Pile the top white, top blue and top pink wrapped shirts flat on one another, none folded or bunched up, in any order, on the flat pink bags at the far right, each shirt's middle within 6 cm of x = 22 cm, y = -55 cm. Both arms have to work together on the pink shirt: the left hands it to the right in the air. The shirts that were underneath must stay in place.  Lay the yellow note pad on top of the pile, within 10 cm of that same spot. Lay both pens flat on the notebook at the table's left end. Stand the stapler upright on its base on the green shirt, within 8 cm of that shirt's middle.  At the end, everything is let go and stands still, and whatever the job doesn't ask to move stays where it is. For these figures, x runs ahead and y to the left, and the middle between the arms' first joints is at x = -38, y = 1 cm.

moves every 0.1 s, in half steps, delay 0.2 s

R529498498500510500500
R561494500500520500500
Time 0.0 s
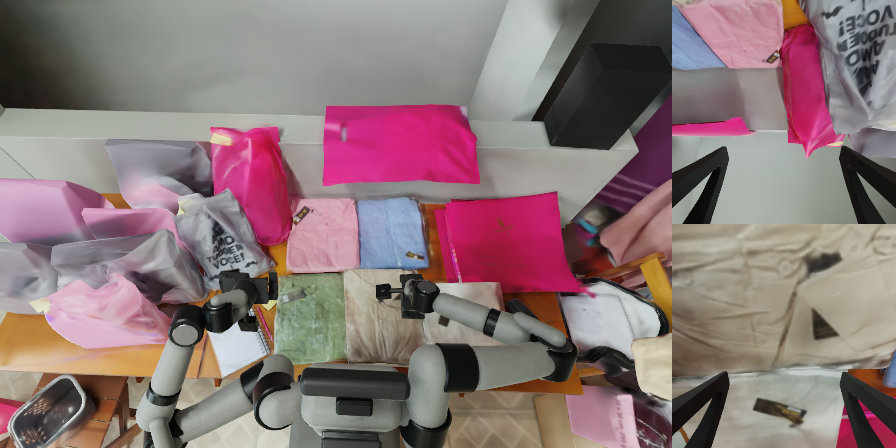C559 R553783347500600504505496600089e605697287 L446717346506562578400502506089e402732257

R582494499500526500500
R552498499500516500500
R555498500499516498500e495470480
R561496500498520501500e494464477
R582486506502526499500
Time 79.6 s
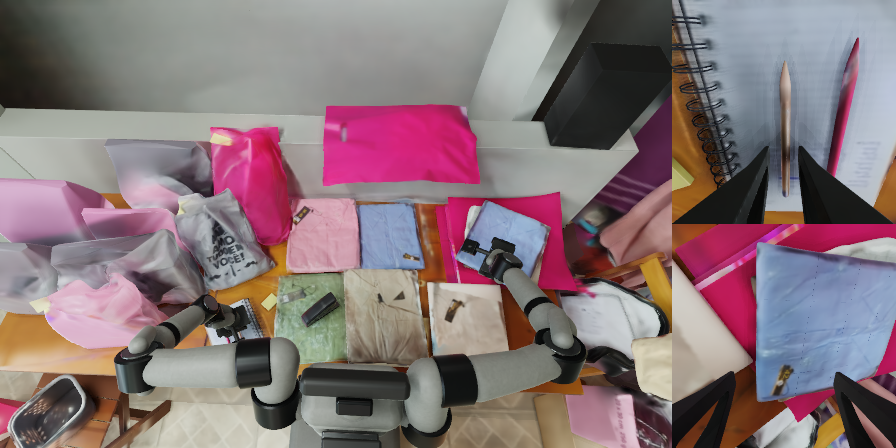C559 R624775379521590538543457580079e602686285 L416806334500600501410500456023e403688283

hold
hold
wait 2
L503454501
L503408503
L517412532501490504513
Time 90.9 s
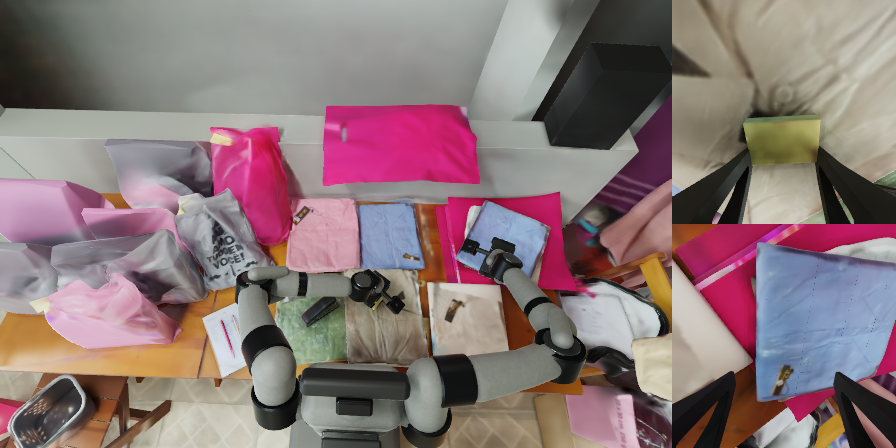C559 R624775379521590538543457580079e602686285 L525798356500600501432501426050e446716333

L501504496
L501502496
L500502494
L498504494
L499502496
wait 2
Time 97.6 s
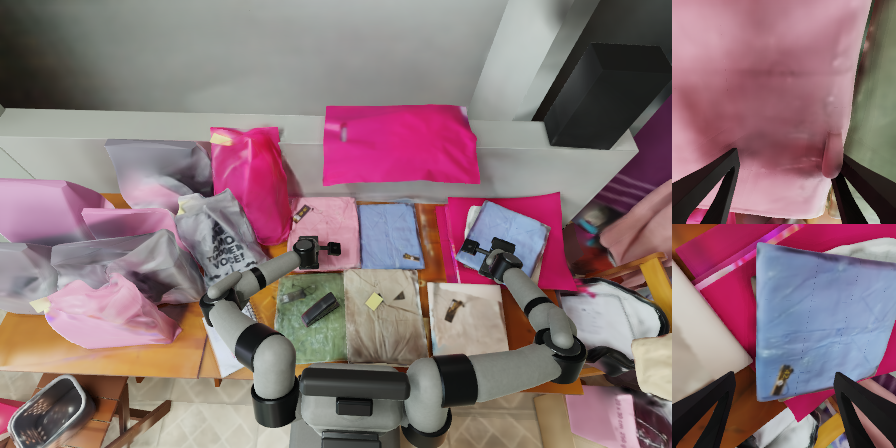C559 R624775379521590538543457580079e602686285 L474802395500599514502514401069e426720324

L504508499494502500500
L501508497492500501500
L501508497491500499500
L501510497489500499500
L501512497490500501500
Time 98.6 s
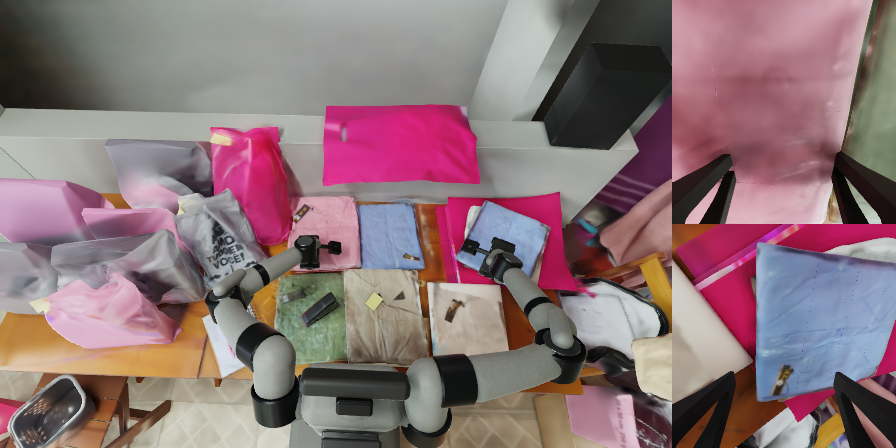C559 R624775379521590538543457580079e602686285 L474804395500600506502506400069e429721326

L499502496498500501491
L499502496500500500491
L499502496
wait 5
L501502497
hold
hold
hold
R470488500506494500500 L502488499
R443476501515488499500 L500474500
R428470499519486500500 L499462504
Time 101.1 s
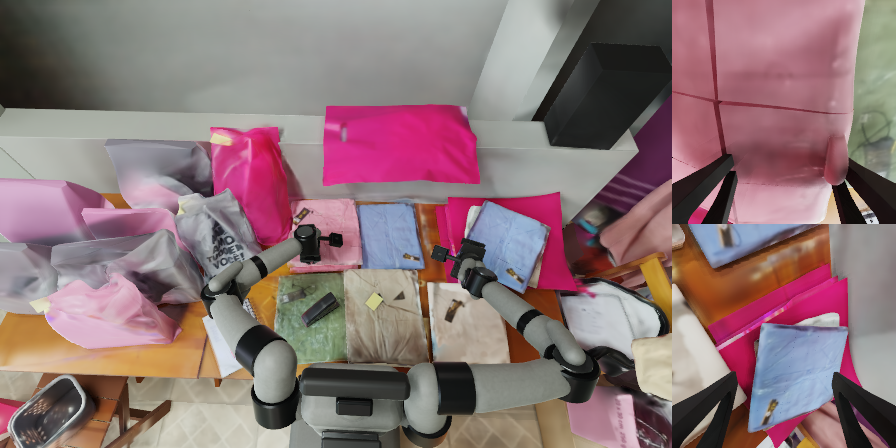C559 R593763379512576564526435571076e602681276 L475788394500600498505498400068e428712327

R449472499516490497494 L499428528502492499490
R432470498518486498500 L500414532504490499490
R454476501514492497500 L502426531506494500490
R456478500512492498500 L503432527504494501490
R441474501516488497500 L503428522502492499490
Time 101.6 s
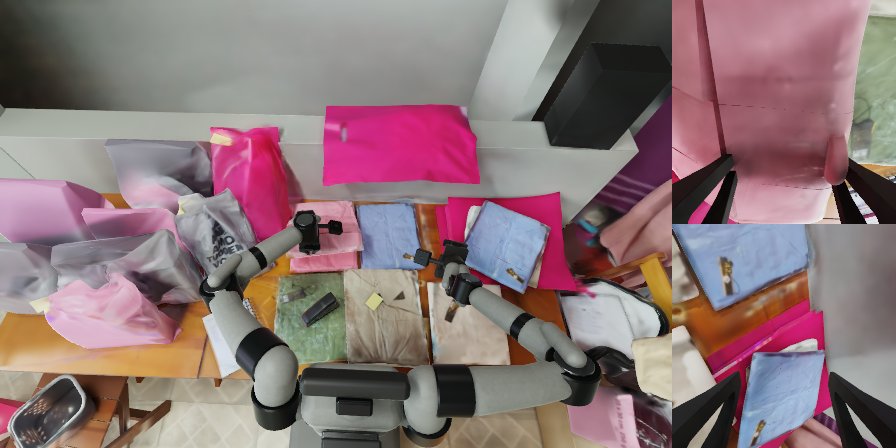C559 R580757379507567573520427565070e602680276 L475777397501600496509496401068e430705328

R424470501518486498500 L506414523502490499490
R448480501512490498500 L505426526506494500490
R449478501512490498495 L508428523506494500490e519448500
R441472501518490496495 L509426514502492499490e523442499
R423468499518486498500 L513412519504492501490
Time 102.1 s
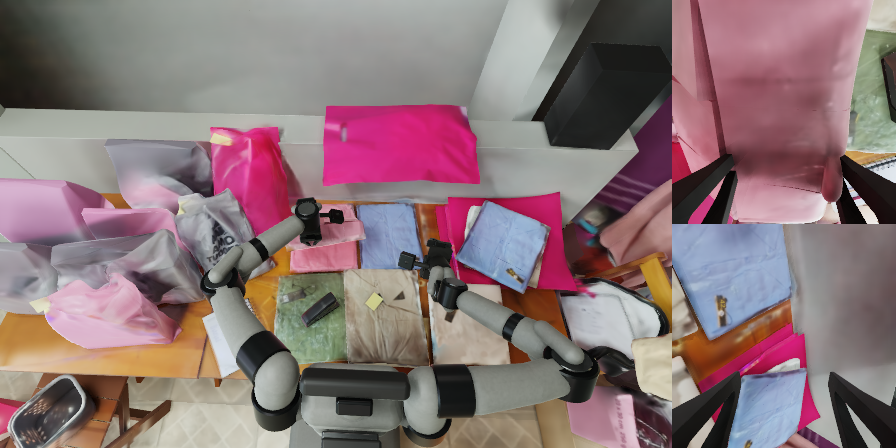C559 R568752379502558581514419558068e601681277 L477767397502600491514491401068e432699328

R445480500512488498500 L509426520509496501490
R451480500512490498500 L510434511506496500490
R441474499516490497500e501518523 L513430506502492499490e523448494
R423470497518486498500e502522529 L517416507502492499490e531436491
R444484498513488500500 L515426514507496502490
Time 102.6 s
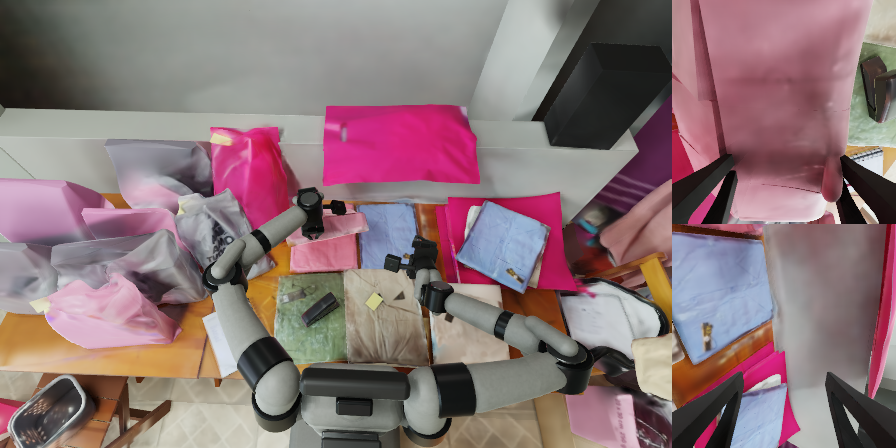C559 R555746379496548587508413548065e601682281 L479757397502599490519489402068e436691328

R451484500512490498494 L518434504506496500490
R439474502516490499494 L521436493502492499490
R419470498519486500500 L522428490503492501490e528444484
R442480499513488500500 L521438499504496501490e528446484
R447480499513490500500 L522434501506498500490
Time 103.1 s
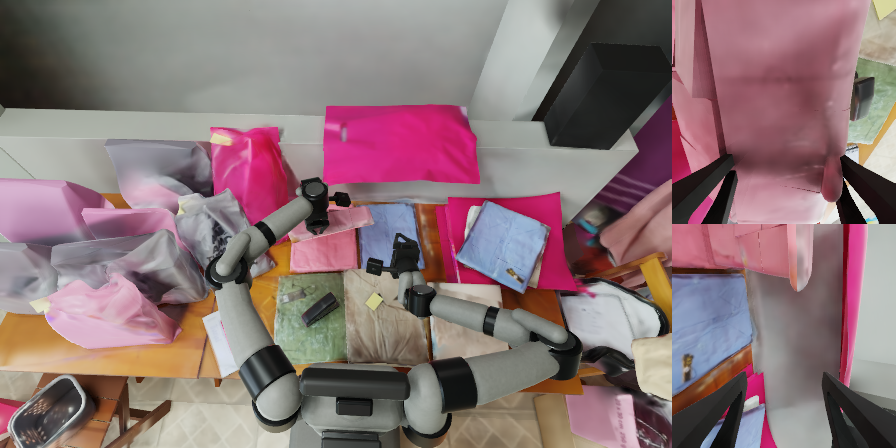C559 R538740379487535593502406535060e600686288 L483745393504599485524484404068e441682327

R441474499516490499500 L521432495506496500490
R423472497517486500500 L525432485504494501490
R446482497511490501500 L522444490504496501490e526456478
R457480498511492501494 L516462499e526462483
R460478499512492498494 L506468513509500501490
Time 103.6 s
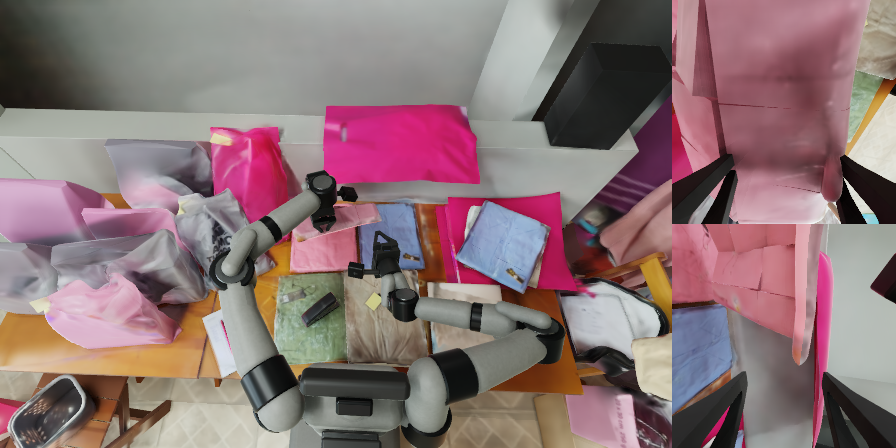C559 R525735378480525595499403526060e599693296 L487736389504599484528483406068e445674324

R458480500511492501500e495534521 L503472514511500501490
R468484500508494499500e500536517 L501474515509500501490
R476496498504496501500 L500476513508500499490e513480487
R480496496 L501476510506500500490e514476487
R482492498504496501500 L503478509507502502490
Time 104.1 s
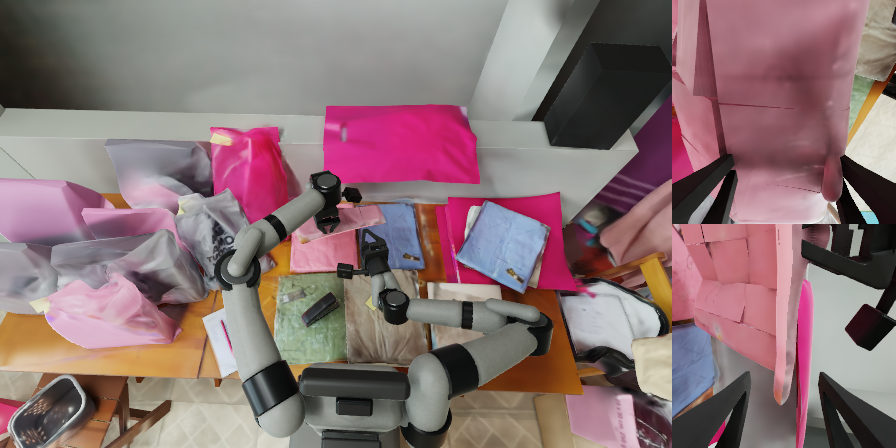C559 R517731379475518595496402517054e598699300 L489735388504599483528483406068e448671323

R485494501e501522504 L504488505
R487492500e501526504 L504496501
R487498498501498502500 L503496501
R487494498504498501500
R489492499 Le514486491
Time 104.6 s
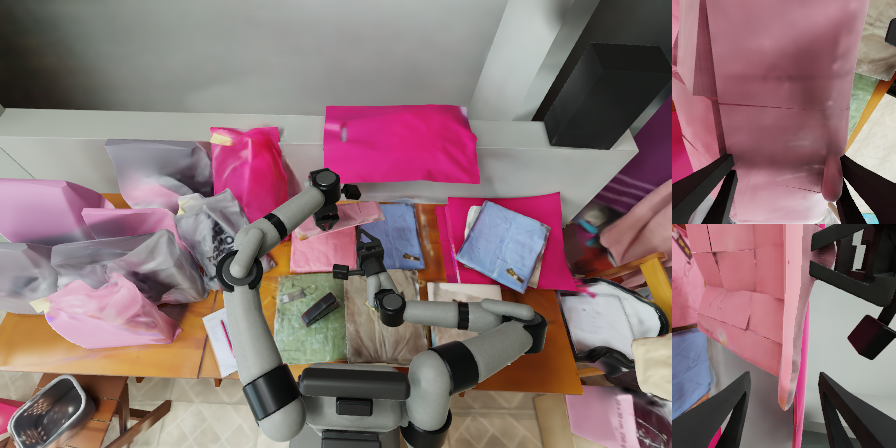C559 R514730378473516595496401515054e597703302 L489732390503599486528486405068e450669321

R494494500 Le512488492
R496494501e502510499 L497498503
R498496501e503510497
hold
hold
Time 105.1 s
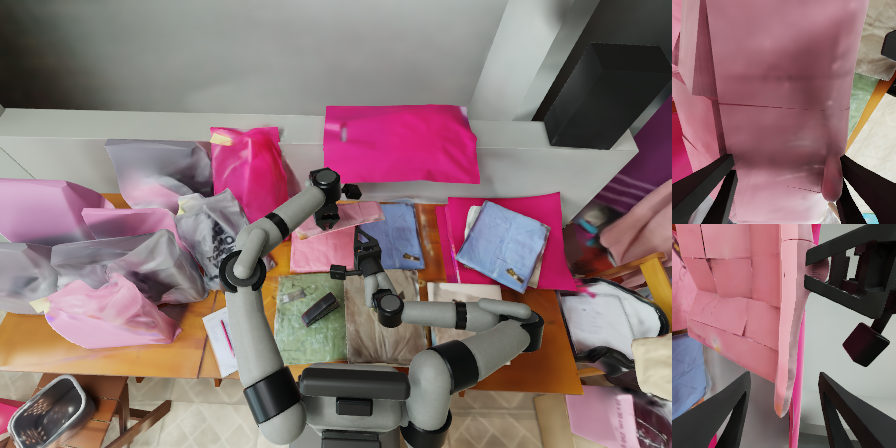C559 R512729378472514595496401513054e597704303 L489732390503599486528486405068e451667320

hold
hold
hold
hold
hold
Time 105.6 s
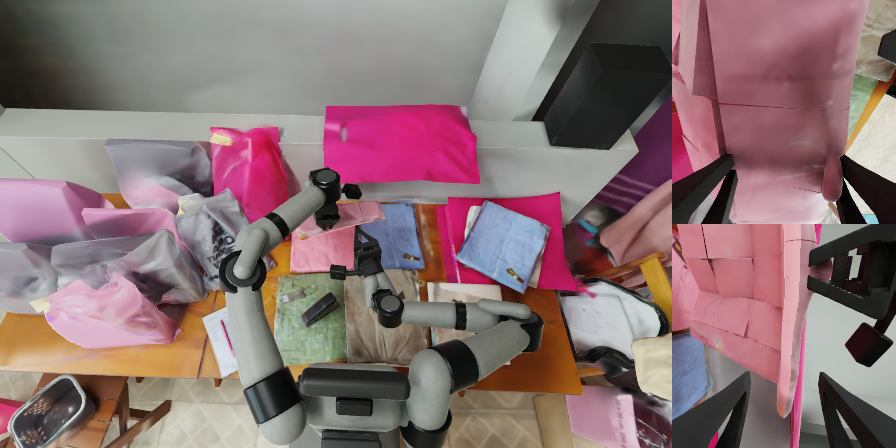C559 R512729378472514595496401513054e596705304 L489731390504599487528486405068e451667320

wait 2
R493504522
R486506545
R484510552
R484514539
R485512531
R491510518e496522506
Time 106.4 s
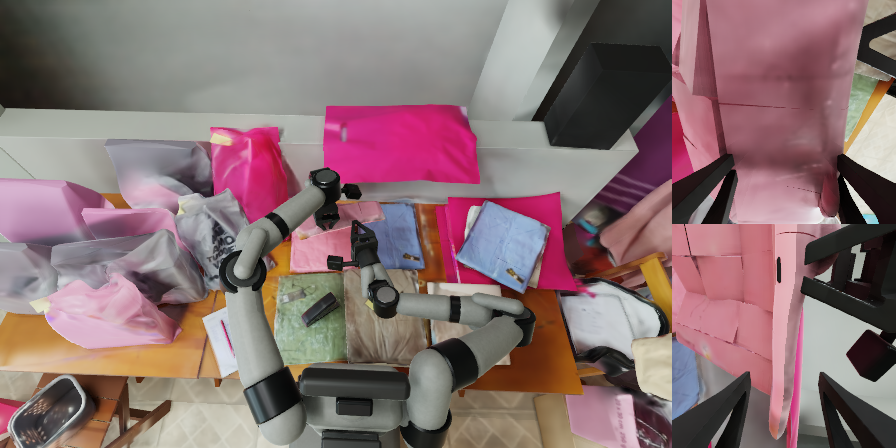C559 R510729387473512595496401512054e594708307 L489732390504599486528486405068e451667320

R493508515e499522503
R493510515
R488506515
R493506515
R494504513
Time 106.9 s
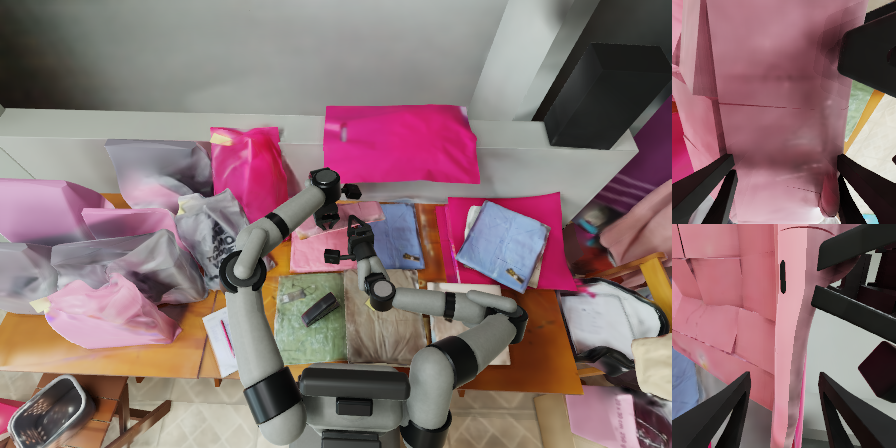C559 R508730391473514595497401513054e592711310 L489732390504599486528486405068e451667320

R496504512
R495504510
R495504510
R494504508
R496504506500498500460
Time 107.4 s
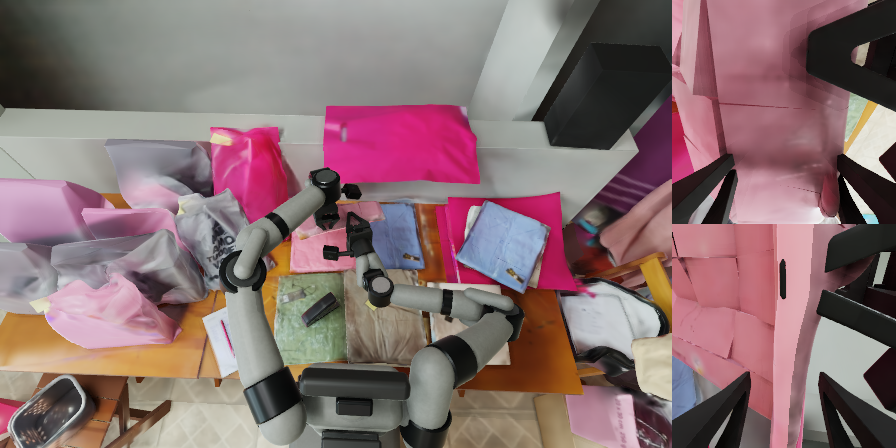C559 R507731394473513595496401513054e591712311 L489732390504599487528486405068e451667320

R497504503500498500460e503510497
R500504500499498498460
R499510498496498499480
R500510500497500499487
R502510499497500499487
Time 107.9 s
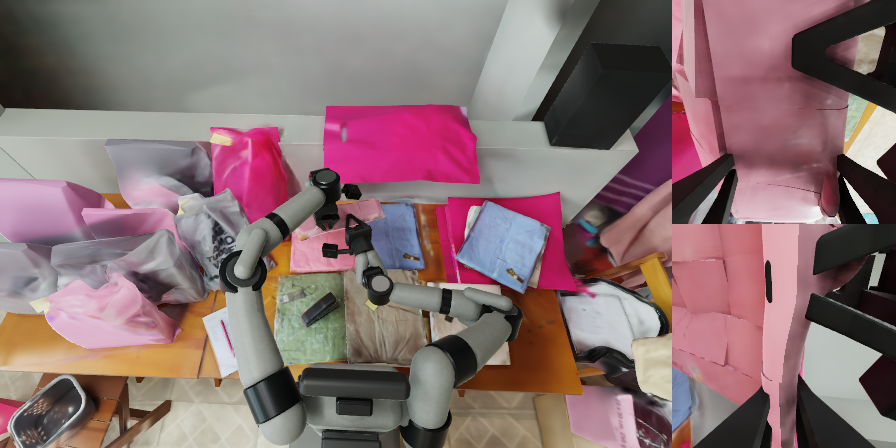C559 R507730395472512595496401512014e591713311 L489732390503599487528486405068e451667320

R499504498498500501487
R499504498
R500504500
hold
hold
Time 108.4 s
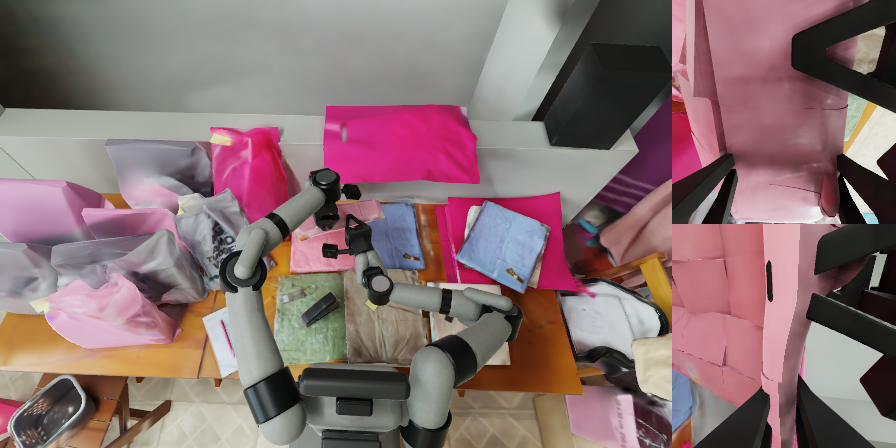C559 R507730395472513595496401512014e591713311 L488732390503599487528486405068e451667320

hold
hold
hold
hold
hold
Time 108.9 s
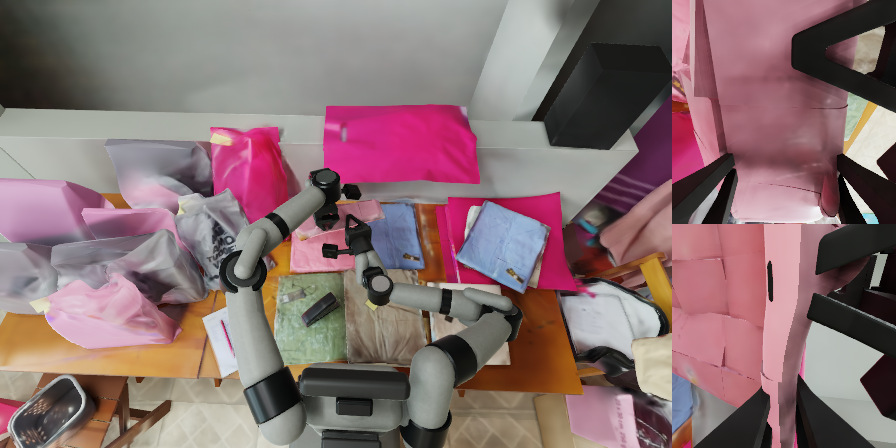C559 R507730395472513595496401512013e591713311 L488732390503599487528486405068e451667320

hold
hold
hold
L502500499499500498520
L502500499499500498520
R500496500 L500502500500500500514
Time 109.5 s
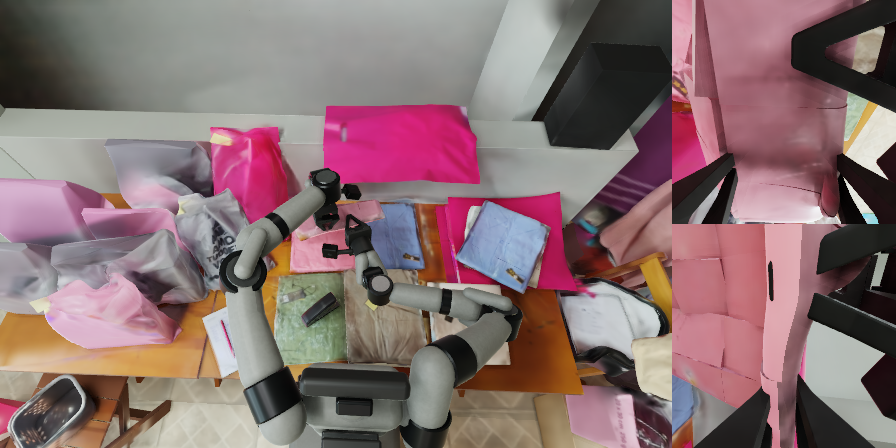C559 R507731395472514595496401514013e591713311 L489732390503599487528486405073e451667320

R501486504 L497506499
R501488502 L497506499
R501488502 L497504499
R501490502 L497504499
R501492502 L497504499
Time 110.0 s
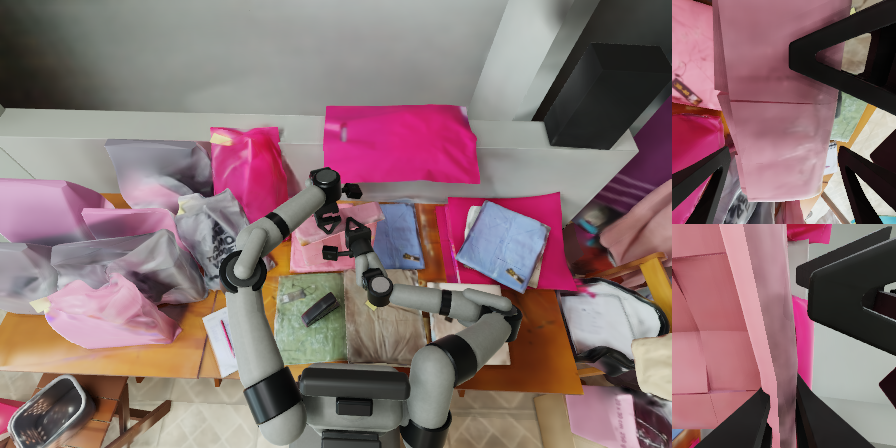C559 R507733394472516595496401515013e591714311 L489731390504599487528486405086e451667320

R501494502
R501496502 L496472495
L493442492
L494436496
R528496497 L473468482
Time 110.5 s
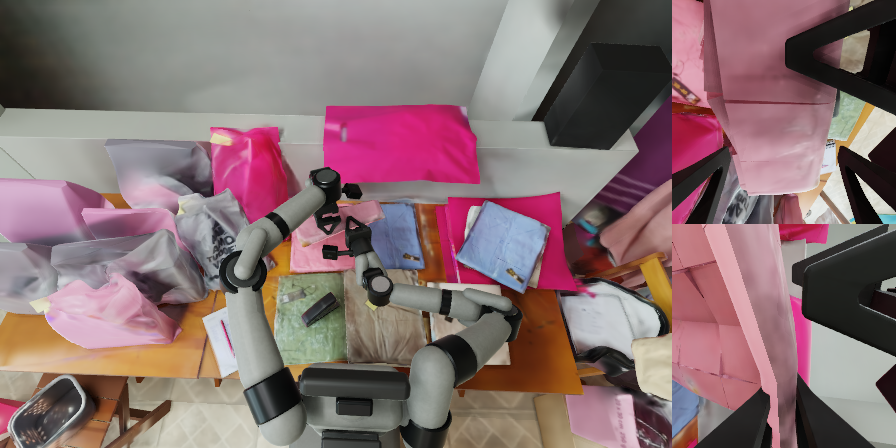C559 R507732395472515595496401514013e592713310 L489728388504599485527485405086e450666319

R554492492 L456504458
R567494492 L448518452e453480457
R569504491 L447514457e459480455
R571506490496504499490 L453506457
R573504490497508499490 L454510452
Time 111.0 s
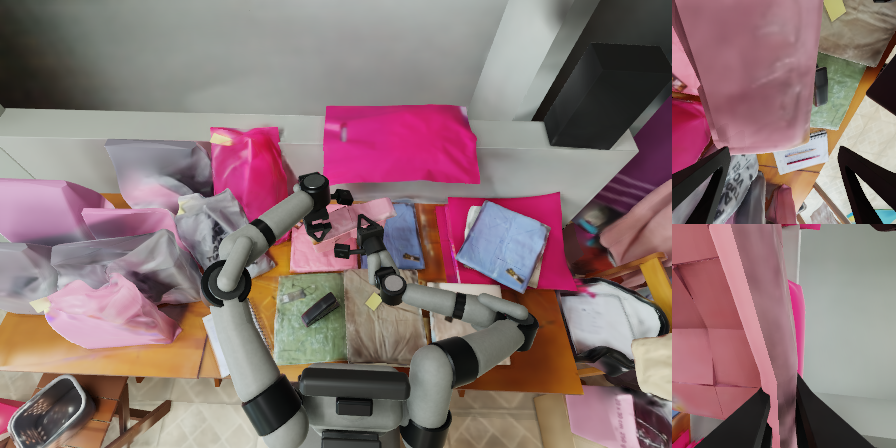C559 R518729394472513595496401512013e598709303 L480727380504599485528485405086e443661311

R573504492496510499490 L450518454
R573504492496512499490 L451516456
R576504493496514499490 L455514454
R549506494496510501490 L469506471
R549506494496510501490 L469508471
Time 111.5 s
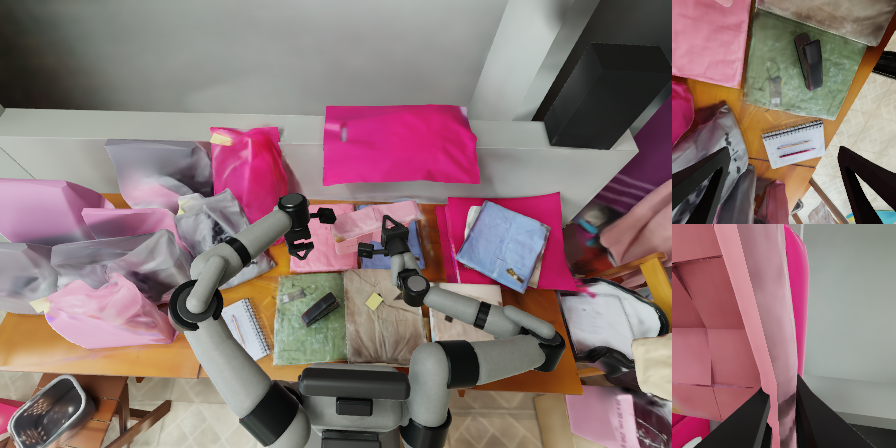C559 R537728392482515597497401515013e604702292 L469732367503599486528485405086e433659300

R559504492494510502490 L462512464
R578504492496514499490 L455518450
R555504494497510499490 L467508471
R548506492496508499490 L471506472
R556506491494510502490 L466512463
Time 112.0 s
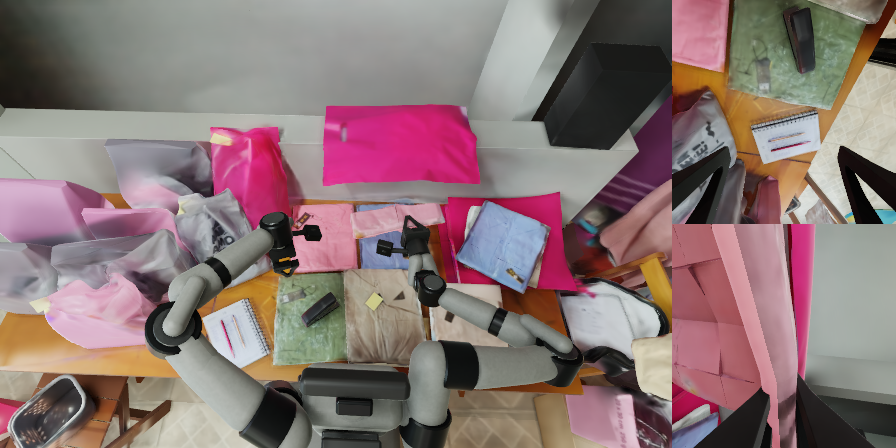C559 R552728392492517598498401517013e607696284 L460736358504599485529485405086e425659290

R576504493496516499490 L454518452
R554502496497510499490e495470479 L464508474
R551504495496508501490e495470479 L470506474
R562500496496512501490 L464512464
R577494497497516499490 L456518452
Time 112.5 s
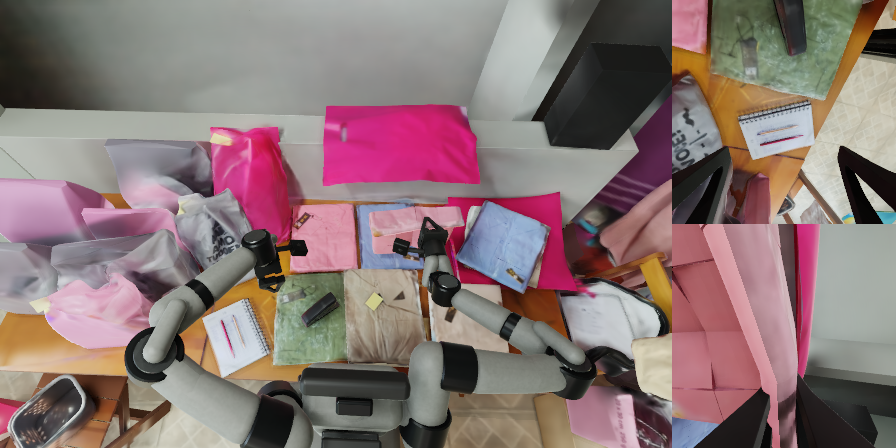C559 R564729390499521598501402521013e607690278 L452739349504599486528485405086e420661279

R556498498497510499490 L467508473
R556498496497510499490 L491498492
R564498495497512499490 L501496502
R579498496497514499490
R556500498497510499490
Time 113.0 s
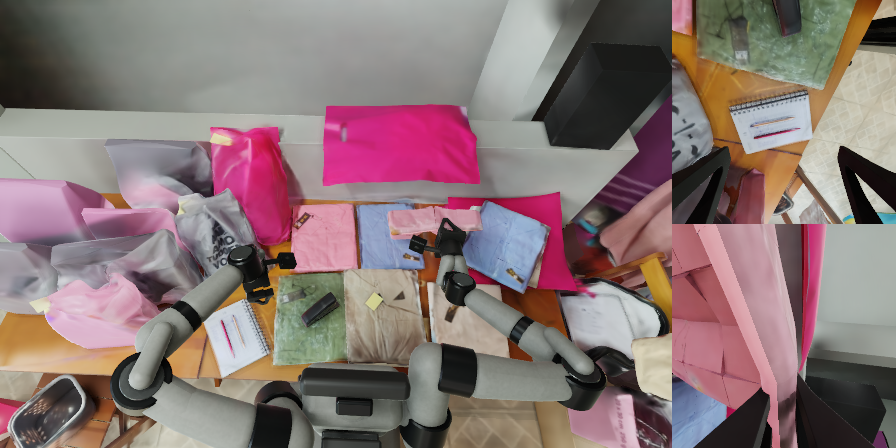C559 R579728389509523597503403522013e606686273 L446742342504599486529486405086e417663272

R554498498498510501490 L501496502
R563500499496512501490
R578498499497516499490
R558502497497512499490
R552504499496510501490
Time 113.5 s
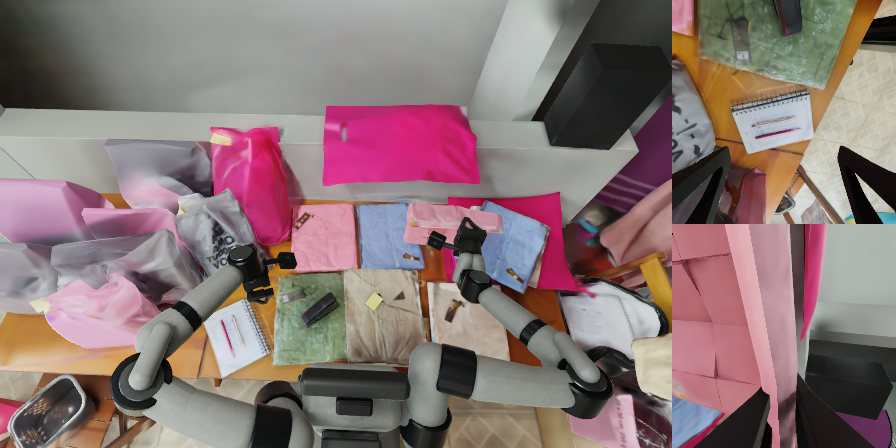C559 R593728389518524595504403523013e606683270 L446742343504599487529487405086e417663271

R562504502495512504490
R578504500494516502490
R558506497496510499490
R552508499496510501490
R562510502495512504490
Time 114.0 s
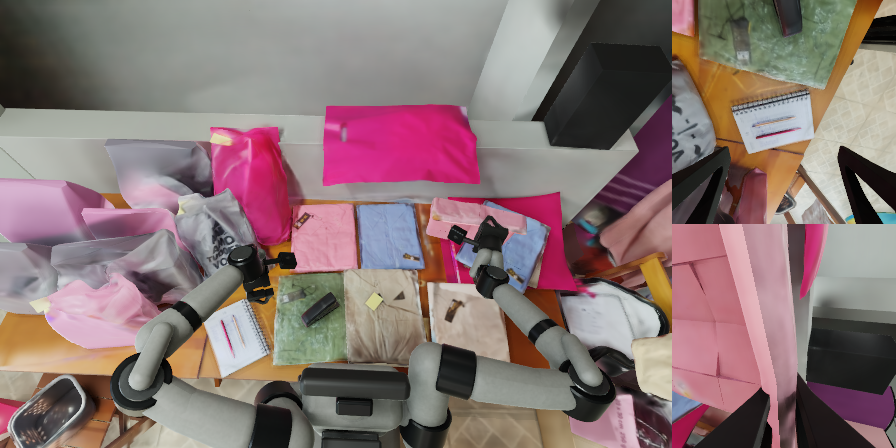C559 R609727390529525592507403524013e606682269 L446741343504599487528487405086e417663271

R577508503494516502490
R551510499496510501490
R547514501495508504490
R559512505495510504490
R576510506494516502490
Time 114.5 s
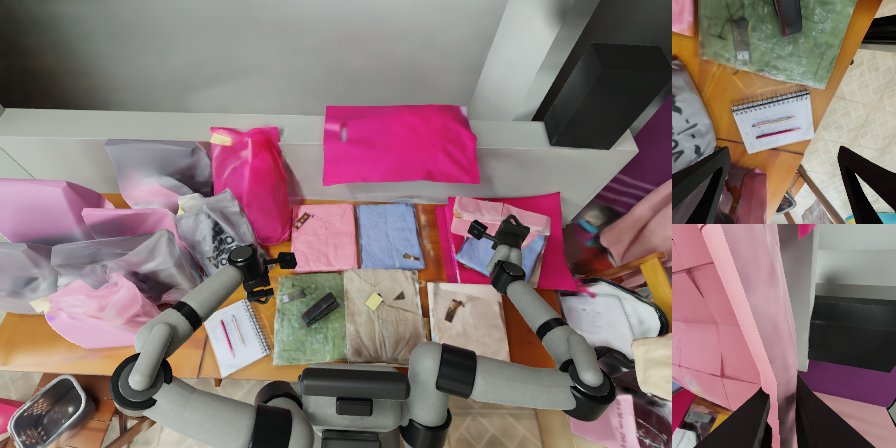C559 R624727390538527589510404525014e606682270 L446741343504599487528487405086e417663271

R549510502496510501490
R543516508495510504490
R555516517495512504490
R565512522495514504490
R564516527496510501490
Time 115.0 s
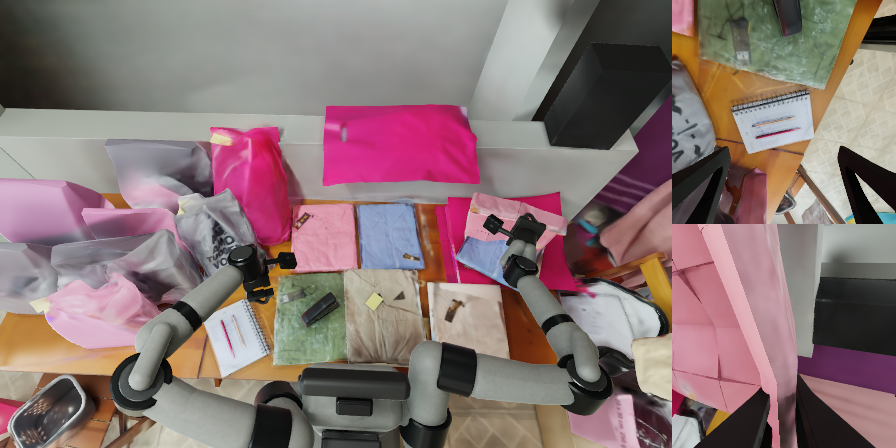C559 R640727393546529584514404526014e607685273 L446741343504599487528487405086e417663271

R561516536496506501490
R532518525
R526520531497502503490
R536516545
R531514536
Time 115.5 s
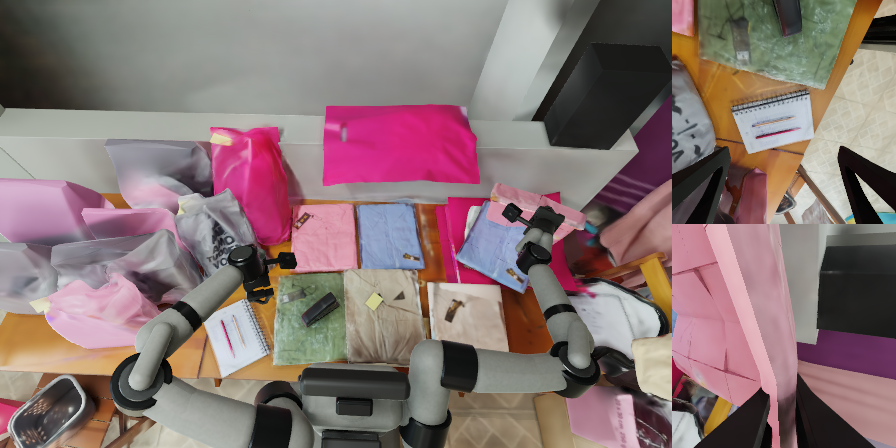C559 R653728398552531580516405526013e608691281 L446741343504599487528487405086e417663271

R529522534496502501490
R537520546498504501490
R526516540
R519528538
R530528545496502501490
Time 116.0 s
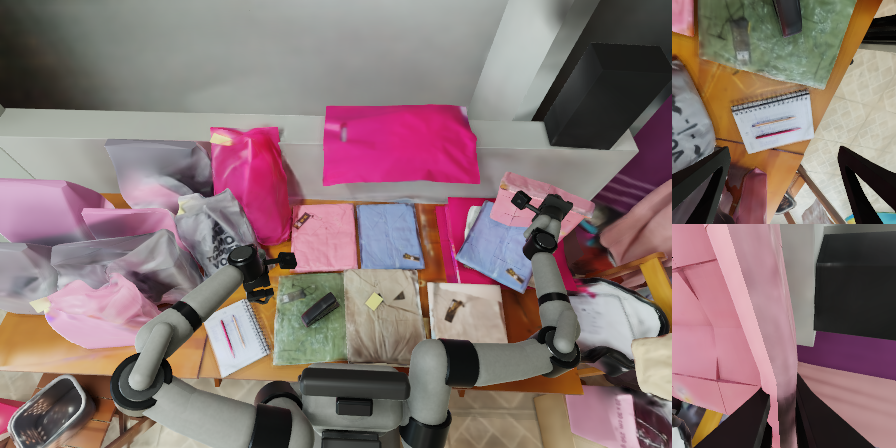C559 R664728409555529578517404524013e606701292 L446741343504599487528487405086e417663271

R523542530
R497558516
R480562498
R479558482
R476562462
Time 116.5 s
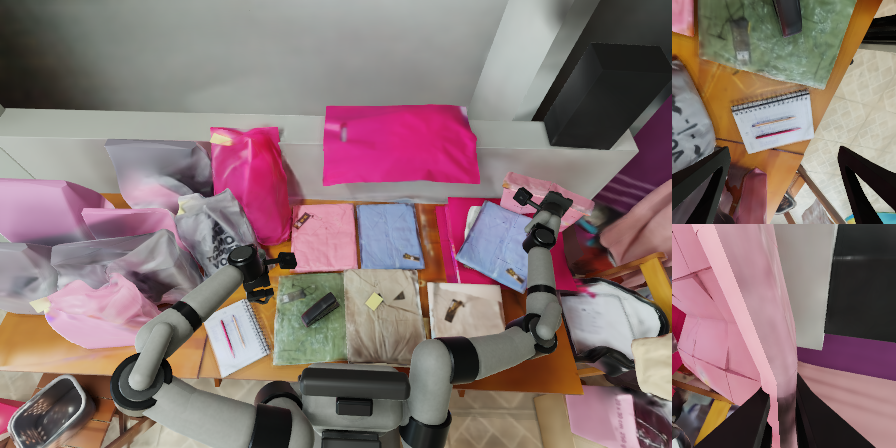C559 R668735415556529578517404523014e604707298 L446741343504599487528487405086e417663271

R473570452492500503490
R469574447491500503490
R472562444492500503490
R486538458
R488536460494502500490
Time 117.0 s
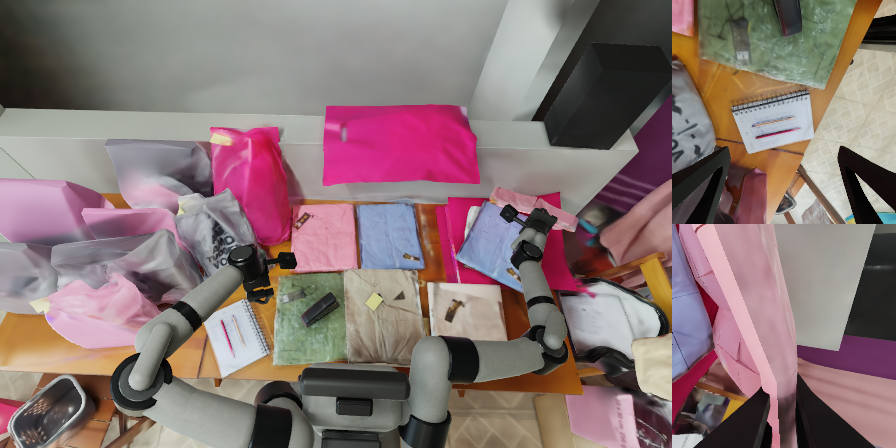C559 R659749405554532578519405526014e607707291 L446741343504599487528487405086e417663271

R479546452494502502490
R480546460494500502490
R484554461492502503490
R481560456491502503490
R482548466492500503490
